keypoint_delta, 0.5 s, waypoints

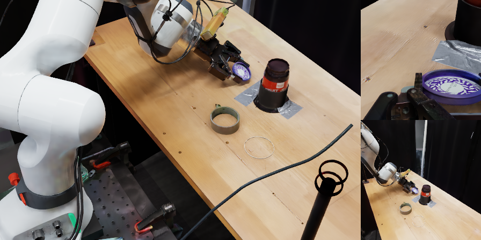R 198 953 1156, 82 45 -34, -39 2 -92, 66. Camera 973, 0 71 71, 100 -1 0

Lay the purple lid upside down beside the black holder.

R497502502504508515488503480
